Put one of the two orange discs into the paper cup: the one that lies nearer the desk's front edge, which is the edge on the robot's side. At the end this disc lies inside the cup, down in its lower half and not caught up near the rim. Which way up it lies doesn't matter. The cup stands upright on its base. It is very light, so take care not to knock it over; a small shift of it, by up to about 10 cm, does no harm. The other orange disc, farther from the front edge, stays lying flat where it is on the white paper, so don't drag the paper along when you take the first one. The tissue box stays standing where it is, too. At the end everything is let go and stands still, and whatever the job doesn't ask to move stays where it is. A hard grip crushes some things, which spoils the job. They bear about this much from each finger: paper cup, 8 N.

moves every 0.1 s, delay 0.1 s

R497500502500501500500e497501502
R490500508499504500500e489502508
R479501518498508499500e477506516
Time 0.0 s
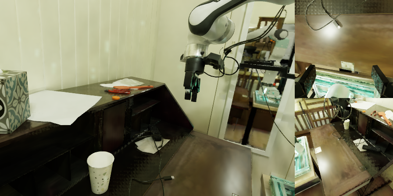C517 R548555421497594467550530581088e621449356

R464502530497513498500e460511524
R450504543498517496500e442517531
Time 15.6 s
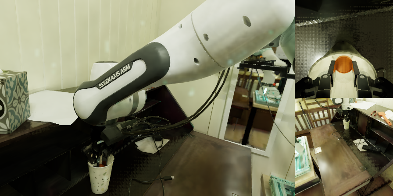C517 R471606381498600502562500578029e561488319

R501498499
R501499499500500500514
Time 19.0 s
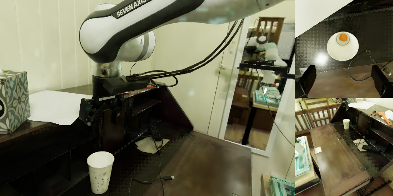C517 R472571381498600502562500578088e573473320

hold
hold
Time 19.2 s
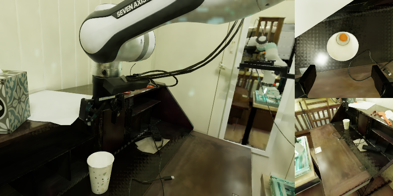C517 R472571381498600502562500578088e573473320

hold
hold
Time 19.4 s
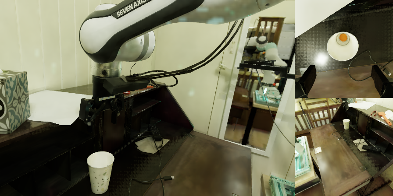C517 R471571381498600502562500578088e573473320

hold
hold
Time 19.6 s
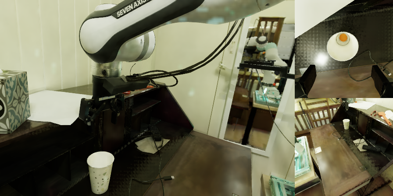C517 R471571381498600502562500578088e573473320

done
